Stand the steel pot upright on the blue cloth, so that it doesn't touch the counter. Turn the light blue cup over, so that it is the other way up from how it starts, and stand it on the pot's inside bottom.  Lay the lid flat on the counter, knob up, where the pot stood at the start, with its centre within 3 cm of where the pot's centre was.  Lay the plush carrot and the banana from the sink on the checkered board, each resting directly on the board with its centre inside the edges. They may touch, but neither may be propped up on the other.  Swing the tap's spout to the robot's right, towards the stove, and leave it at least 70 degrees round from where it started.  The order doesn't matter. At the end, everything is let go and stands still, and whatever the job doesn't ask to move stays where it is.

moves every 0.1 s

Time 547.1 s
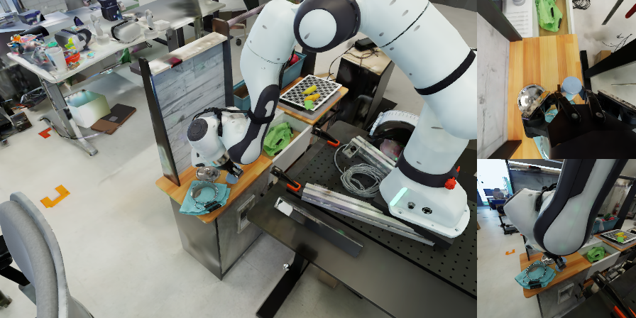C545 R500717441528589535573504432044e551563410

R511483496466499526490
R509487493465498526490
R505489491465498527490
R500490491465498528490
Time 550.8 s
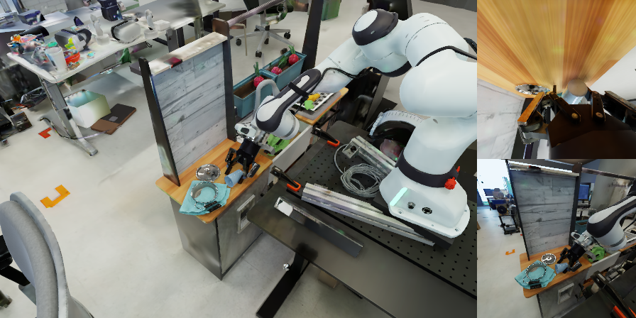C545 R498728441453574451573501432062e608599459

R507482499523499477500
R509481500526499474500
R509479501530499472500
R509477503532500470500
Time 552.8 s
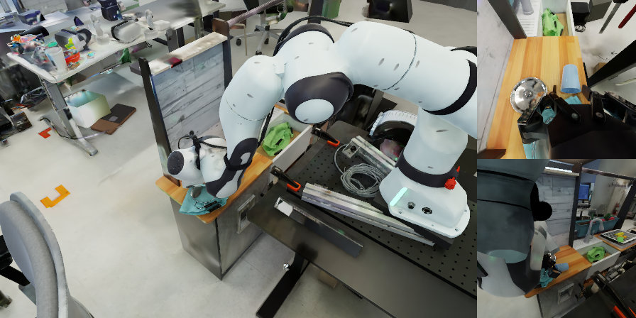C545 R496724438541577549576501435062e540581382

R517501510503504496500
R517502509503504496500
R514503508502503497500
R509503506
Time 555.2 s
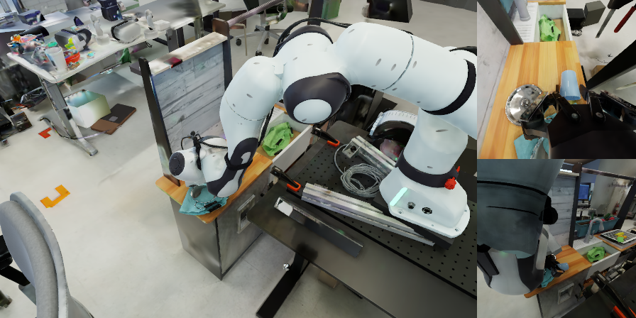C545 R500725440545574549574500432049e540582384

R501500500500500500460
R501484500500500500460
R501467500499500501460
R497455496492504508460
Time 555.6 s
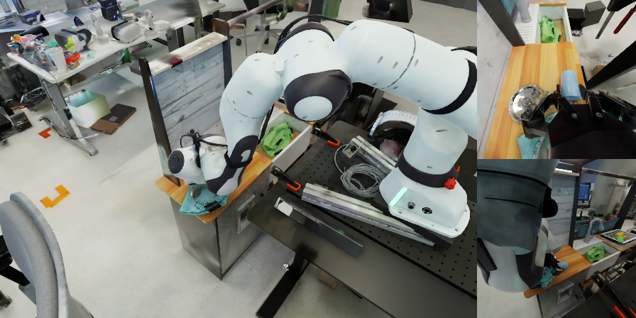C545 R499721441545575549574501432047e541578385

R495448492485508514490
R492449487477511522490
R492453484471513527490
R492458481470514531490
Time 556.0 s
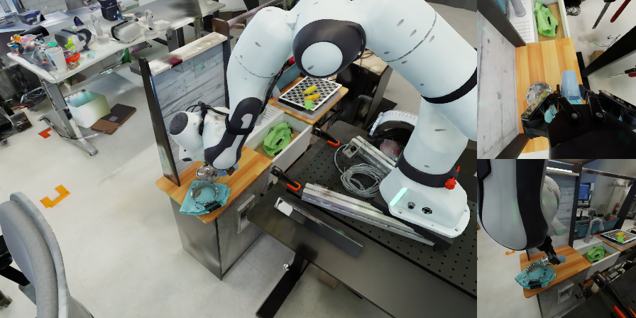C545 R494709439535587534567502426047e545563391

R491463479471514533490
R487471475473513534490
R484477472474513535490
R479485470476513535490
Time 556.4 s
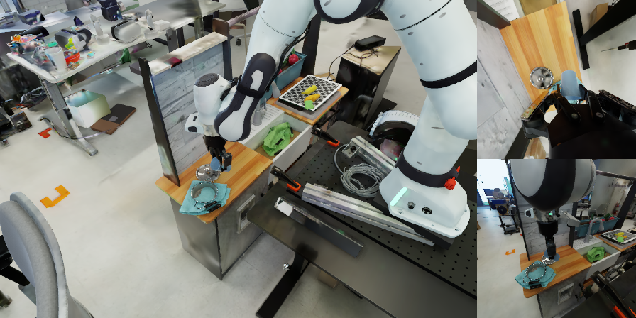C545 R487699432501600501554500416047e559548410

R475491472478514536490
R473498475481515537490
R472504477482515537490
R473515480484515537490
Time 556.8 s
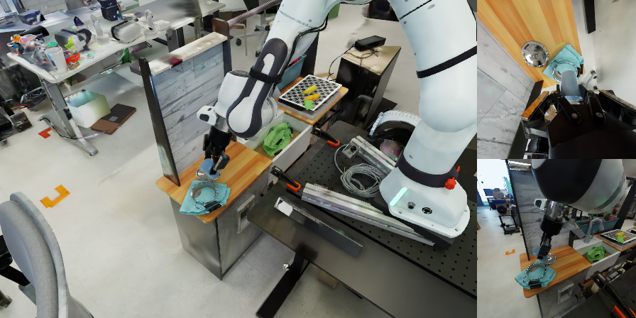C545 R479695424469594484545500411047e569548426

R473524483485516537490
R479535489488514530490
R483543492491511524490
R489536497495508514490
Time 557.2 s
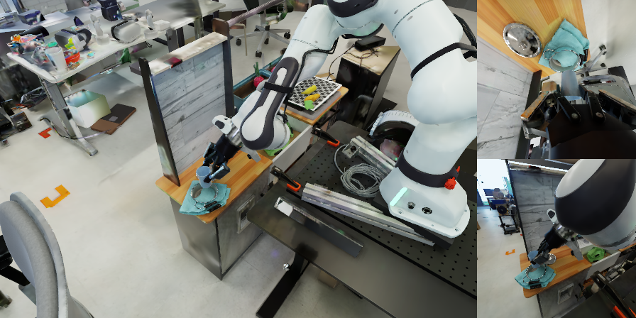C545 R474700419439576477534499406047e580572448

R490525500498505507490
R492515502500503503490
R493508502502502502490
R497508503
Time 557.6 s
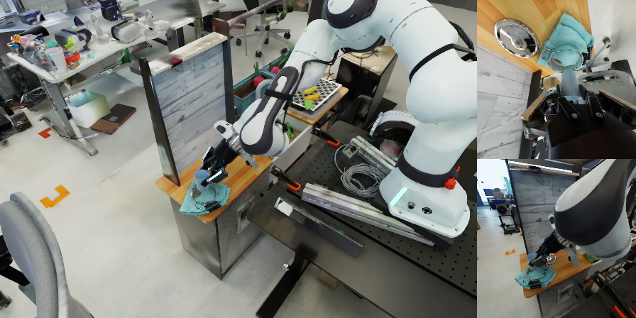C545 R471702419435572477531498405047e582581451

R501511502
R503513502
R503513502
R503513502
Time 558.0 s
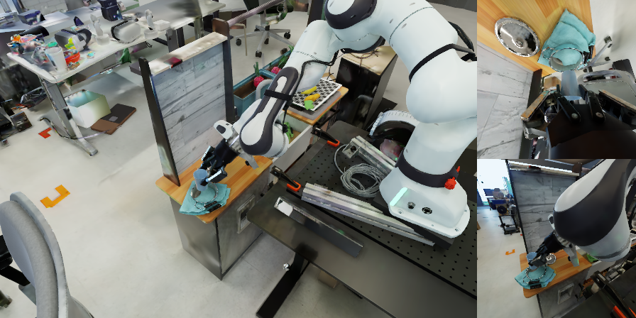C545 R471702419434572478531499405047e582582451

R503512501
R501509501
R500505501
R499501501
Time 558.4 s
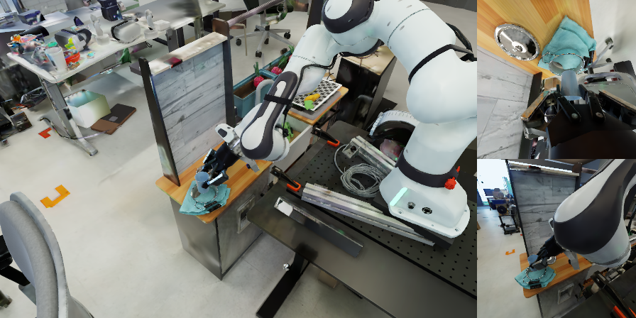C545 R472705419434572479530500405047e581584450

hold
R500498501
hold
R501498500
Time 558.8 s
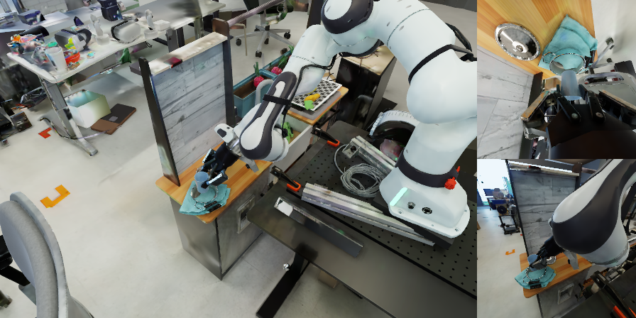C545 R471705420434572480530500405047e581584450

R501498500
R501498500
R501498500
R501498500
R501498500
R501498499
R501498499
R501499498
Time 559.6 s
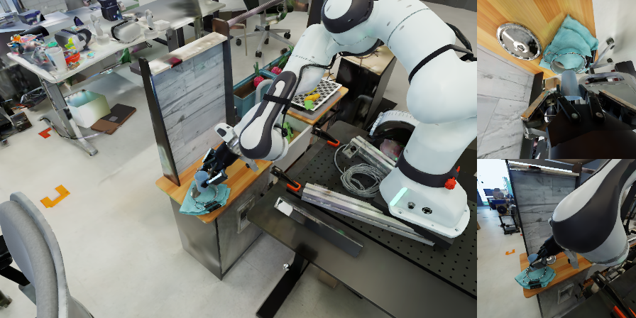C545 R471705420434573480530501405047e581584450

R502499498
R502500498
R502500498
hold
hold
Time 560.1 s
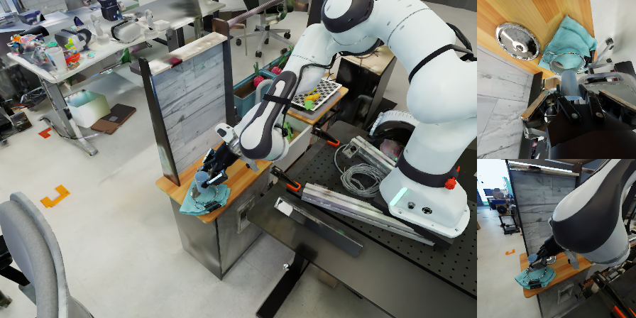C545 R471705419434573480530501405047e581583450

hold
R499509502
R498519504
R499525503
R499530503
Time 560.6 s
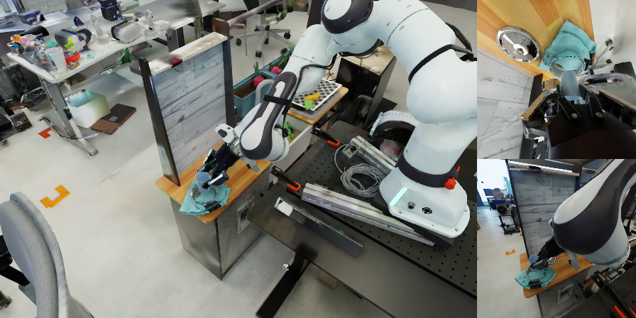C545 R472706420435573480530500405047e581584450

R498530501
R497529499
R496525499
R495521499
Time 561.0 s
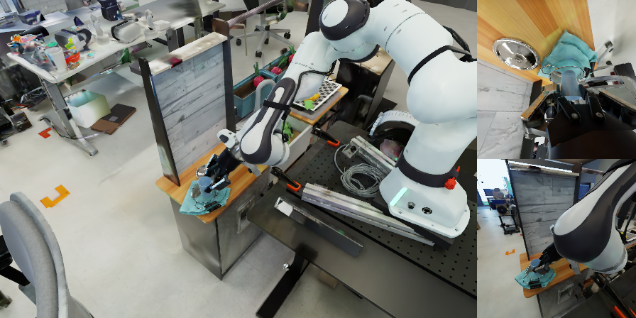C545 R474712420436574480530499404047e581589450

R495518500
R495516500
R495513500
R495513500
R495513500
R495513500
R495513500
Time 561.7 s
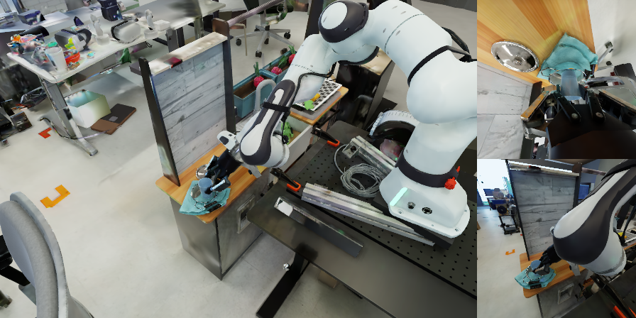C545 R474714420436574479530499405047e581590450

R495513500
R496513499
R498514499
R500500500500500500490
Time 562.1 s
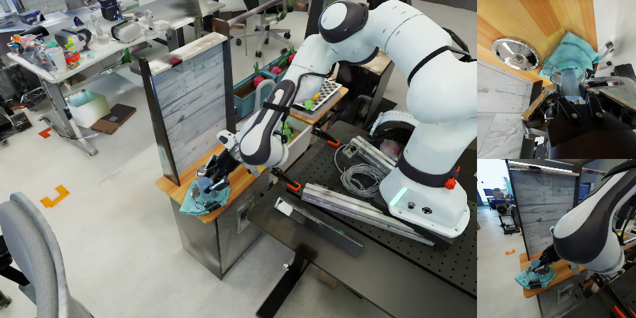C545 R473714420435573480530500405047e581590450

hold
R500499500
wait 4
R501501499
R500504498
R500506498
R499508498
R499509498
R499511498
R499512498
R499513499
R498515499
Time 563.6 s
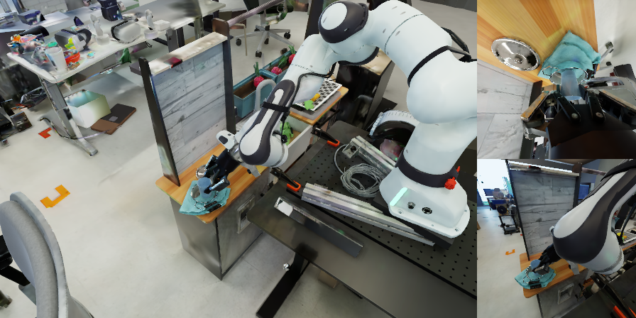C545 R473714420436574479531500405047e581591450

R498516499
R498517500
R500500500
R500500500
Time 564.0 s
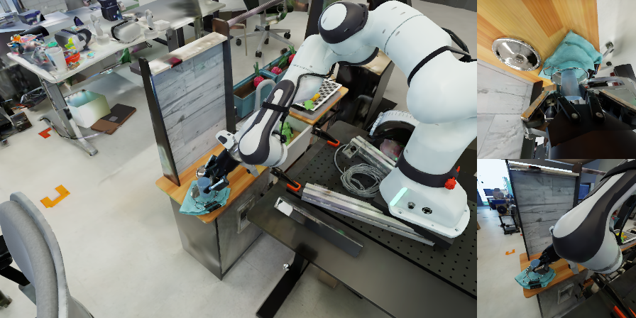C545 R473714421436574479531500405047e581591450

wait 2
R501502499
R501504499
R501505499
R500507499
R500508498
R500508498
R500509498
R500509498
R500509498
R500509498
R500509498
R500509498
R500509498
R500509498
R501509498
R501509498
R501502498500494500490
R500495499500488500490
R500494500500483500490
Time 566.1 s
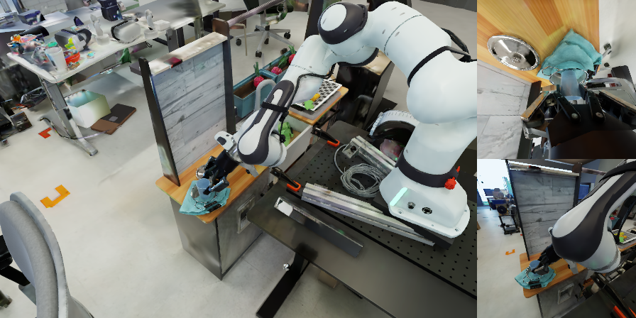C545 R472715420437574477535500406047e581591450

R500500500500500500490
R500500500500500500490
R500499498
R500498499
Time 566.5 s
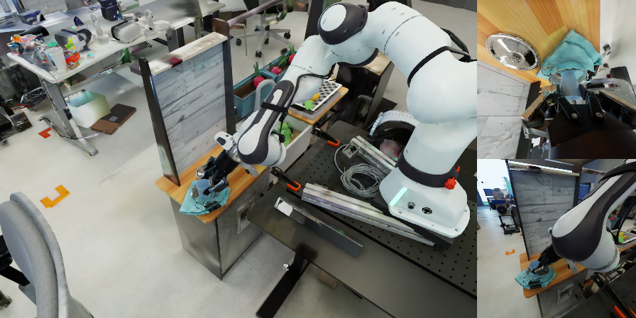C545 R472715420437574476535500406047e581592450

R500497499
R500496499
R500495499
R500494499
R500493500
R500492500
R500491500
R500490500
R500489501
R500488501
R500488501500499500529
R500488501500499500529
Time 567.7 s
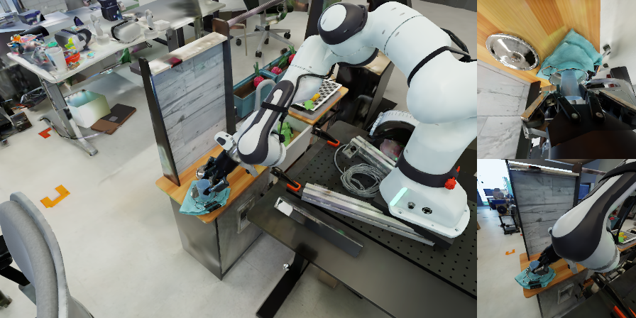C545 R472715420437574476535500406050e581592450

R500488501500499500529
R500488501500500500522
R504472502500500500514
R508456503500500500505
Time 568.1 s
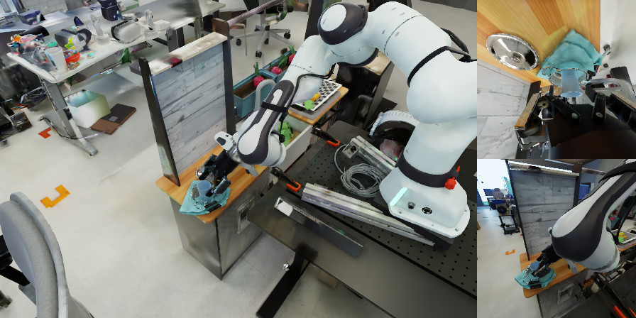C545 R472715420436574477535501406076e581590450

R511437506500502498471
R514421509501505496472
R516412519502513488474
R517409525503520482483
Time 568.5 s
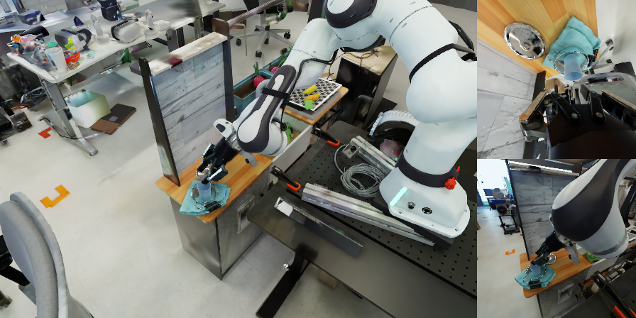C545 R471701424436575481528500404051e580577448

R515421539504526476492
R512433549504529474500
R511464555503532472500
R507487557501534474500
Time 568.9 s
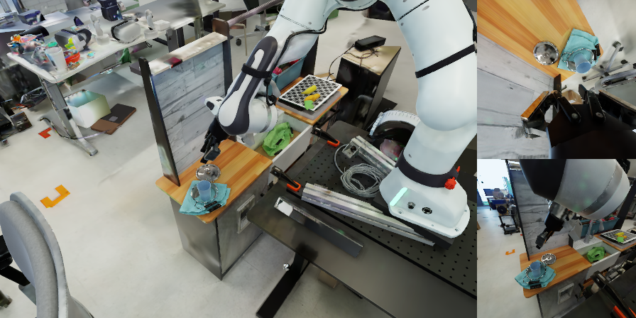C545 R473690437454589498503500400047e568552427

R503515547498536476500
R501538538496536477500
R499555530494535479500
R498565526493534482500
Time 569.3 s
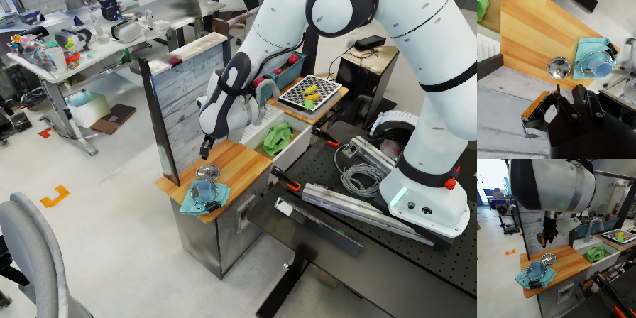C545 R475700448478597508473501404047e553554404

R497563520494526488500e470562490
R496558516495519493500
R497535510496512497500
R497513506496508499500
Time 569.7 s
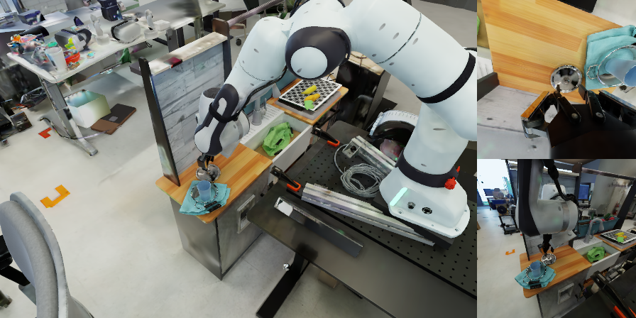C545 R475718451487599509460503409047e545570401

R497496503496507500500
R498487502495507500500
R500486501495507500500
R503488500495506499500
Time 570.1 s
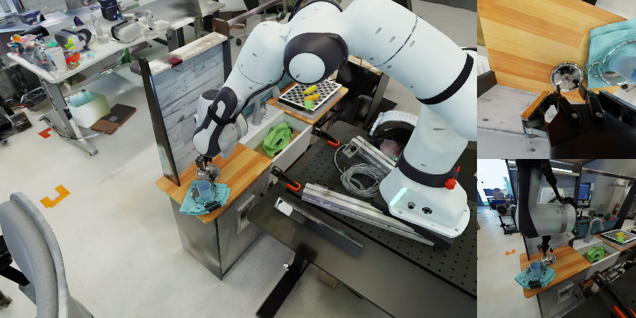C545 R473719452486599510459503409047e545572402

R505489499495506499500
R505489499495506499500
R505489499496505499500
R504490499496504499500
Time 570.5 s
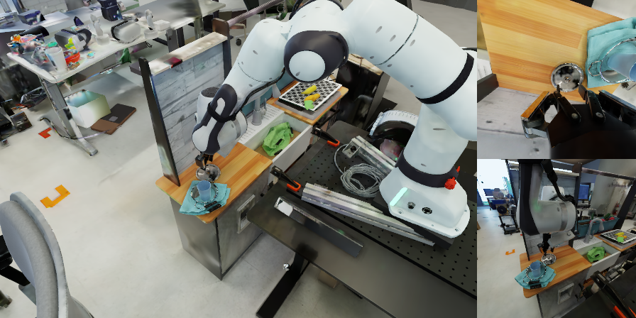C545 R473718453488599508456501410047e545571402

R503492498498502500500
R503496497
R503499495
R503502495
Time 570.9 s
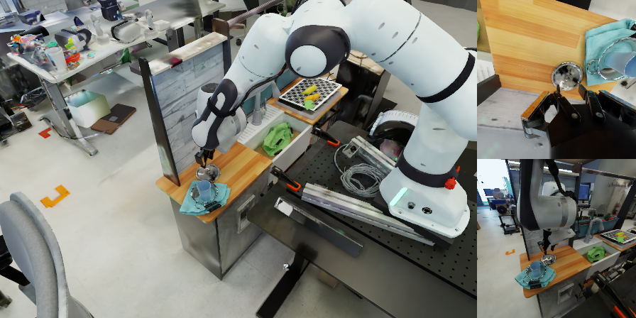C545 R474716453488599506455500411047e546570403

R502502496
R500501498
hold
R497499501
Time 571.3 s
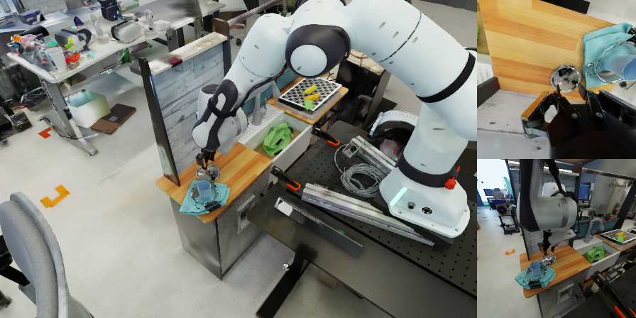C545 R475716452488599506455500411047e546569403

R497499502
R498500501
hold
hold
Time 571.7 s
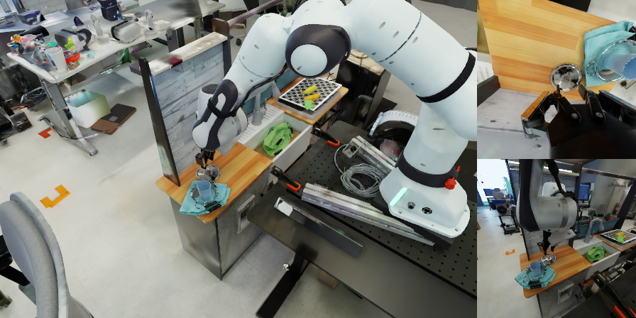C545 R474716452488599506455500411047e546569403

hold
R499509501500500500487
R497518501500500500487
R497526502500500500490
